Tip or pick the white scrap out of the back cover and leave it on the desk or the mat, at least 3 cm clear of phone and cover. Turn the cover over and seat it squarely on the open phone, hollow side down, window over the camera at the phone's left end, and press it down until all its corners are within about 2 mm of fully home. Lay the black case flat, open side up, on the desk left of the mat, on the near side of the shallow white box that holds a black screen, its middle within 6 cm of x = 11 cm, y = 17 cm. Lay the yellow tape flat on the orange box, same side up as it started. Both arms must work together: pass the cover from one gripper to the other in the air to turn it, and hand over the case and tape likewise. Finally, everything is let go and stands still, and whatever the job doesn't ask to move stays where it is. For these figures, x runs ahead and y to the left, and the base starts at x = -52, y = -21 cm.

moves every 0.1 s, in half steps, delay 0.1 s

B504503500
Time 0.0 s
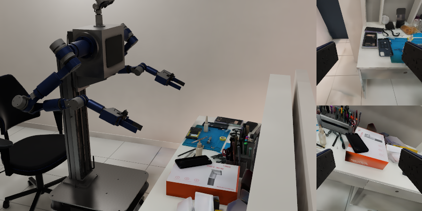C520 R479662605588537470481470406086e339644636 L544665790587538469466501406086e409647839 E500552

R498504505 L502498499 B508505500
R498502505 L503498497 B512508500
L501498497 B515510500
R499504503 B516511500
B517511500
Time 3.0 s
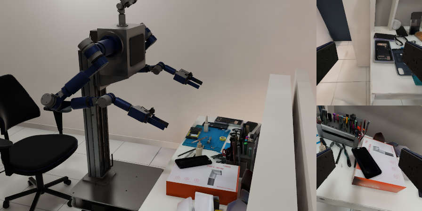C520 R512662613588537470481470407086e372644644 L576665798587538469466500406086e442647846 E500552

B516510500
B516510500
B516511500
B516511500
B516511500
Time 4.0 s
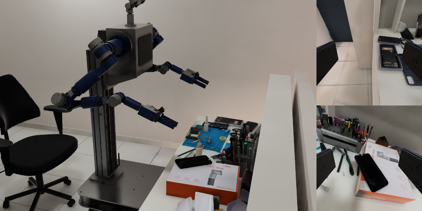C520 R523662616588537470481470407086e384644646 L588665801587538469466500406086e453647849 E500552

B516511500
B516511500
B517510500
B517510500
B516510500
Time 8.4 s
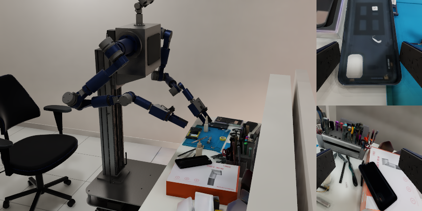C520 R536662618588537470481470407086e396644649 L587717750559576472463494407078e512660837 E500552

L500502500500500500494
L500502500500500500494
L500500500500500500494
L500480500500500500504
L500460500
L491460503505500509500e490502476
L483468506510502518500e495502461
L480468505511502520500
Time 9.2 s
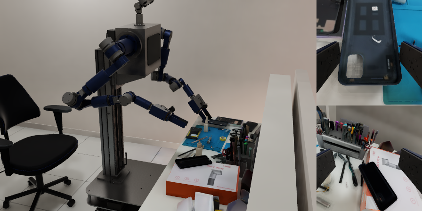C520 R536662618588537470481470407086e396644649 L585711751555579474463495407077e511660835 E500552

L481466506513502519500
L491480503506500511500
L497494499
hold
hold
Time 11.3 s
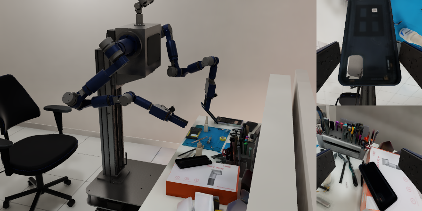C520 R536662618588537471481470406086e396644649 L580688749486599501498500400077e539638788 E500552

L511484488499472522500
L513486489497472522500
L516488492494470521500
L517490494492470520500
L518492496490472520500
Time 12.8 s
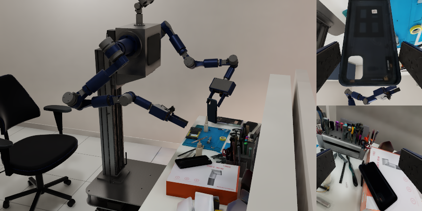C520 R536662618588537471481470406086e396644649 L590682748451572450571499430077e557626795 E500552

L509502514482472517500
L508504516480474515500
L506504519477474514500
L503508522475476515500
L500510525475478513500
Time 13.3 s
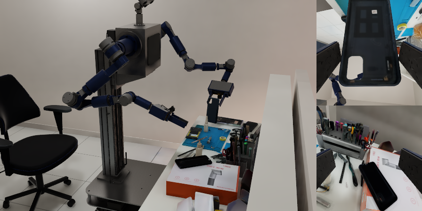C520 R536662618588537471481470406086e396644649 L592683752458553426586499450077e556632801 E500552

L499508515486488507500
L499508515484488508500
L500508519476484510500
L500508517484488508500
L500508517483488506500
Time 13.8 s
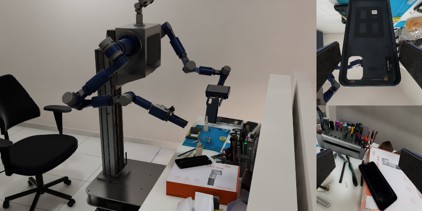C520 R536662618588537470481470407086e396644649 L592685757465535413593499462077e554636808 E500552

L499510522478482510500
L500508517486486507500
L471476514494496502500
L441446520
L427438521
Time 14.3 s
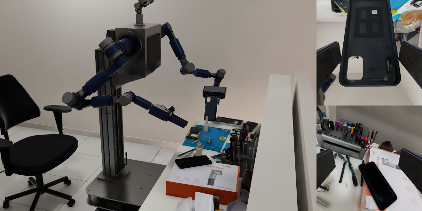C520 R536662618588537470481470407086e396644649 L589682761472523407596499471077e550640810 E500552

L429438520
L460466512
L488492502
hold
hold
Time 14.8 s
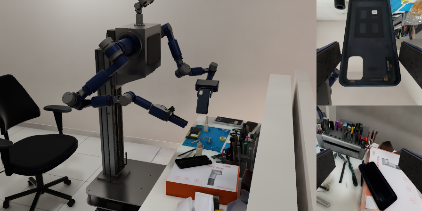C520 R536662618588537470481470407086e396644649 L578673765472522407596499471077e541642800 E500552

L504502501502500499500e497504503
L513508502505498496500e492512513
L522514501508496493500e484522527
L521516495509498490500e476532540
L514512485508500491500e469536551
L498504471504504492500e464538557
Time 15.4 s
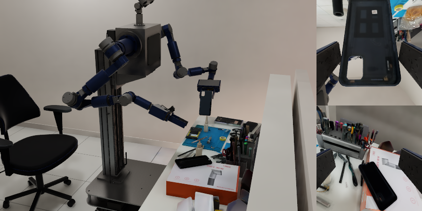C520 R536662618588537470481470407086e396644649 L582675764475529408596496472077e537647807 E500552

L478496455499508496500e461536560
L455490443495510504500e459532559
L437484441492512509500e459526554
L431482448491512510500e464520544
L438484460491510511500e471514533
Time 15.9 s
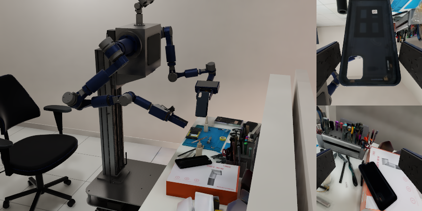C520 R536662618588537470481470407086e396644649 L575673752468527409594496466077e529654820 E500552

L458490476494506508500e482508521
L484496491e492504509
hold
hold
hold
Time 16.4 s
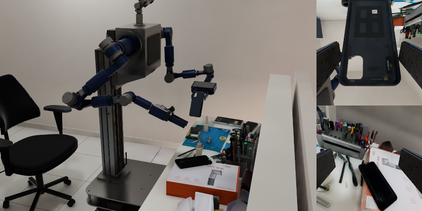C520 R536662618588537470481470407086e397644649 L566670746463521410592499462077e525656825 E500552

hold
R506504504502500499500e506504500
R520514516509496501500e518514498
R541528533515490501500e539524495
R562538557522484501500e554532492
R580542585526478502500e572538488
R593538616530470502500e590540484
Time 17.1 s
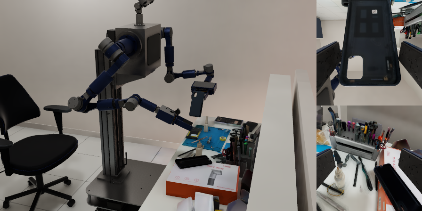C520 R545669628590541483490482402086e406649648 L566670746463521410592499462077e525656825 E500552

R600528648530460502500e604538481
R601512677526450502500e615532477
R590498700523442500500e622524475
R569486713516436499500e626512473
R544480713510434499500e627502471
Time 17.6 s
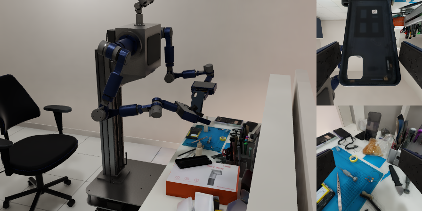C520 R569674672585542533534505406086e434656642 L566670746463521410592499461077e525656825 E500552

R515480702504434499500e625490470
R491484681497434499500e619480470
R474492653493438498500e611472472
R463500621490444497500e597468475
R460508588489452498500e581466478
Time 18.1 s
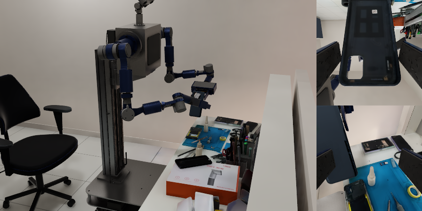C520 R569672720552543574581505441086e463653635 L566670746463521410592499462077e525656825 E500552

R463514559489462498500e566468482
R473512537489474499500e546474486
R485508518494486500500e527484493
R496502506497494499500e509494497
hold
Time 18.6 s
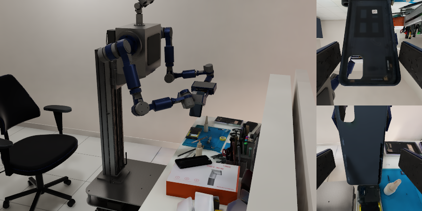C520 R562674732532549581593500463086e477646632 L566670746463521410592499462077e525656825 E500552

hold
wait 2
R504508518e503504516
R509524552498502501500e512508540
R509524558e514508546
R505510532e507504525
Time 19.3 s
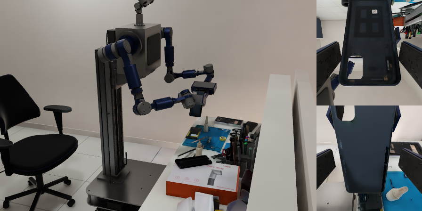C520 R563677738532550581593500463086e479647636 L566670746463521410592499462077e525656825 E500552

R501502508
hold
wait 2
R501500502499502498495
R501500502499504496495
R500500500499504498485
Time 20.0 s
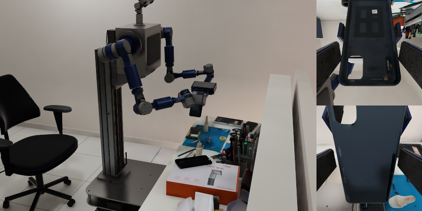C520 R564678741533550580593499462083e479648639 L566670746463521410592499462077e525656825 E500552

R500500500500502500486
R501500502500502500491
R500500500500502500492
R500500500500500500492
hold
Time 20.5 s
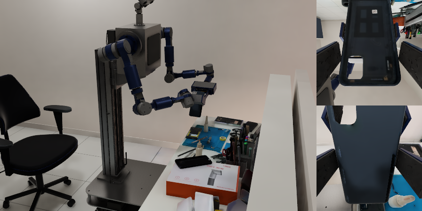C520 R564678741534550580592498461077e479648639 L566670746462521410592499461077e525656825 E500552

hold
hold
hold
L500500500500500500514
L500498500500500500510
R499510492490500501490 L503504508504500499505
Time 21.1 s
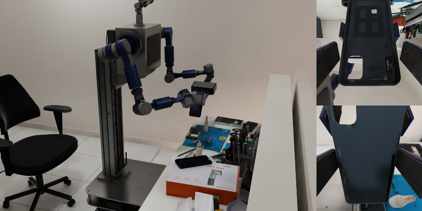C520 R564678741534550580592499461077e479648638 L566670746463521410592499461084e525656825 E500552

R497522486483500506490 L505512515508500497500
R499522484481498507490 L508514518509498497500
R497518486485498505490 L507510514508498497500
R498518488484498503490 L505510515511500496500
R495522487483498506490 L506512517517500494500
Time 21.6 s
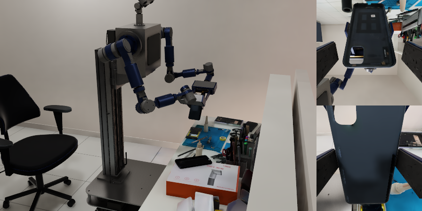C520 R563683738531562572592498462077e483645638 L568672749464528411593499463086e525656827 E500552

R499522484481498507490 L507512519517498494500
R500518487485498505490 L505510515513498495500
R498518488485500505490 L502512506513500495500
R497522484483500506490 L501512497515500495500
R497522484481498507490 L501512497514498493500
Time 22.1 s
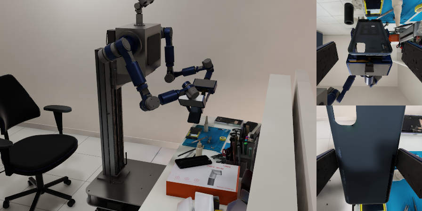C520 R562689734526574562593498463077e488642639 L569675752467542416593500463086e526656829 E500552

R498516488485498505490 L500510500511500494500
R498516488485498505490 L499510498513500495500
R497522484483498506490 L501512497515498495500
R497524484481498507490 L501512497515498495500
R498518488485498505490 L502510499511500496500
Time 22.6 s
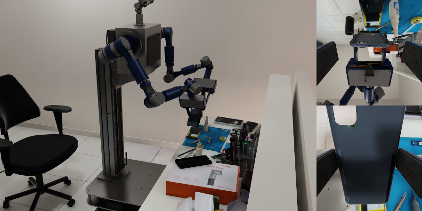C520 R561694730521584550593498464077e494638641 L569679752470554421593500464086e526656828 E500552

R499516490485498505490 L502510499513500495500
R497520486483500506490 L499512498515498495500
R495522485481498507490 L501512497514498493500
R498518488485498505490 L499510498511500496500
R499518490487498505490 L499508498513500495500
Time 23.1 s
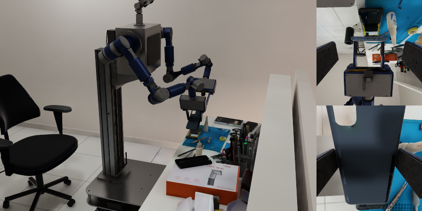C520 R560700726515592537594498466077e499635646 L569682752473565429594501466086e527656827 E500552

R497520486483498506490 L502510499515498495500
R497520486483500506490 L502510499513498494500
R496516489485500505490 L500510500511500496500
R496516489487498506490 L499510498511500496500
R499514490489498506490 L501508497511500496500
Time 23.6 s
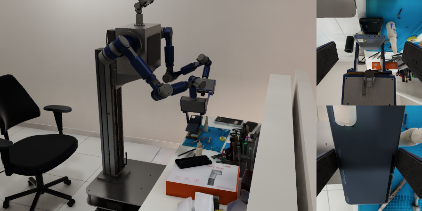C520 R559705723510597524594499466077e503632652 L569684751476574437594501466086e527656825 E500552

R499514492489498504490 L502506499509500497500
R497512492489498504490 L502506499509498495500
R497510492491500503490 L500506500508498497500
R498508494492500503490 L500506500508500497500
R499508496494498502490 L502504499506500498500
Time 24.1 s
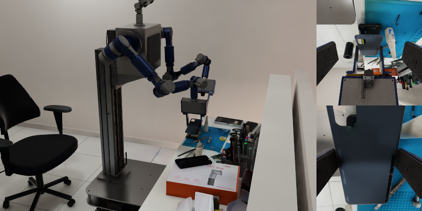C520 R558708720506599514594499467077e506629657 L569686751479579443594501467086e528656824 E500552

R499506496494498502490 L502504499506500498500
R498508494494500502490
R501508496494500502490 L500504500504500499500
R501506496494500502490 L499504498506500498500
R499506496494500502490 L499504498506500498500
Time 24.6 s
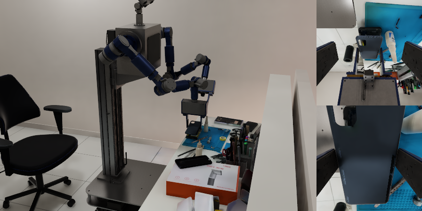C520 R558710719504599510594500467077e507628659 L569687751480582446594501467086e529656823 E500552

R499506496494498502490 L500502500506498498500
R499506496494498502490 L500504500
R499506496494500502490 L500504500504500499500
R498508494494500502490 L500504500506500498500
R498508494494498502490 L502504499506500498500
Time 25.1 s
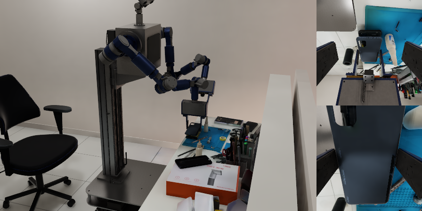C520 R558712718502600504595500468077e508626663 L569688751482585450595501468086e529655822 E500552

R501506496492498503490 L502504499506500498500
R501504497
hold
hold
hold
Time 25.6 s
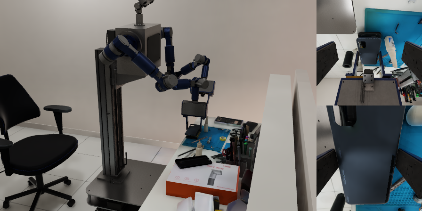C520 R557713717500600500595500468077e509624666 L569689751483586452595501468086e530655821 E500552

hold
R501502502
R503506503
R504506505
R504506505
R504508505
R503506503
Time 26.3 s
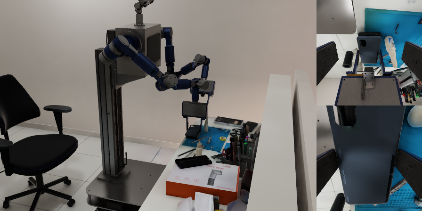C520 R558715717500600500595500468077e509624667 L569689751483586453595501468086e530655821 E500552

R501504502
R500506500
R500510500
R500510500
R500506500
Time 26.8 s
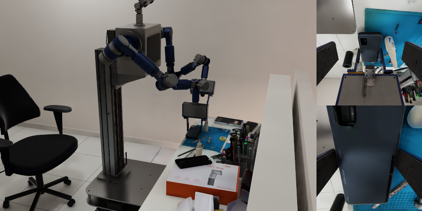C520 R559716717500600500595500469077e509624668 L569689751483586453595501468086e530655821 E500552

R500504500
R501504502
R501506502
R500506500
R500504500
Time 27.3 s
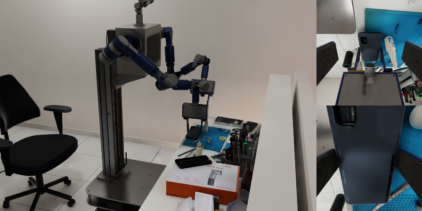C520 R559717717500600500595500469077e509624669 L569689751483586453595501468086e530655821 E500552

R500504500
R500506500
R500506500
hold
hold
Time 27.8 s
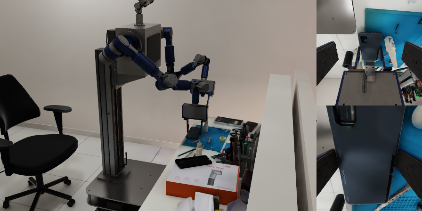C520 R559718717500600500595500469077e509624669 L569689751483586453595501468086e530655821 E500552

hold
hold
R500500500501500502514
R500498500501500502510
R497460492500504500505
R494420483502508499500
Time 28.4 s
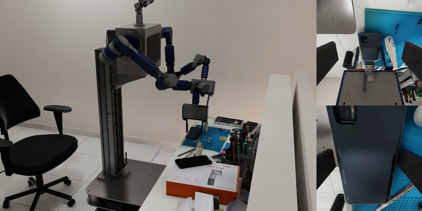C520 R558719717499600500595500469086e509624669 L569689751483586453595501468086e530655821 E500552

R488426458504520499500
R481444439503530497500
R478452429503532497500
R479452433504532499500
R479452433504532499500
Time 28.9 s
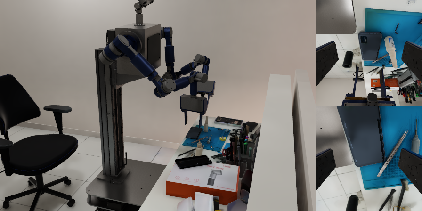C520 R554700705503600503585499447086e506627649 L569689751483586453595501468086e530655821 E500552

R479452433505532496500
R479454433505534496500
R481452433503534497500
R491472461502518499500
R498494488
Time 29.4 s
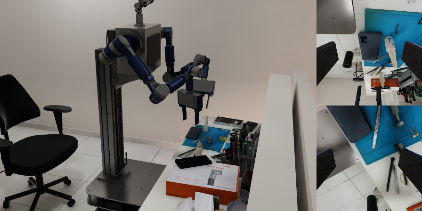C520 R549687689507600505566499425086e500629633 L569689751483586453595501468086e530655821 E500552

hold
hold
hold
R506496500e500500500
R515492499503500497500e499502503
R527484497504500494500e497506503
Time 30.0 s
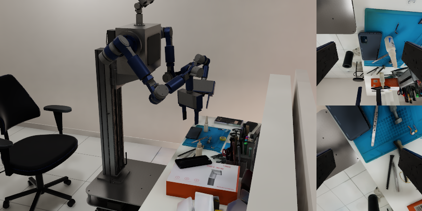C520 R549687688507600506565500424086e500629632 L569689751483586453595501468086e530655821 E500552

R538476493506500492500e499508509
R551468489507500489500e497510510
R557464482508500487500e496512514
R564460470508502487500e494514515
R565458456507504485500e495514516
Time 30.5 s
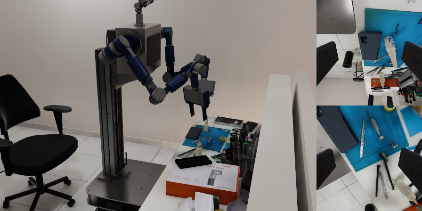C520 R562679685517598512566498425086e499632634 L569689751483586453595501468086e530655821 E500552

R565458444507506485500e495514516
R562462428506508485500e496514518
R554466411504510486500e496516518
R543474396502512489500e493516517
R527484383501514491500e493516517
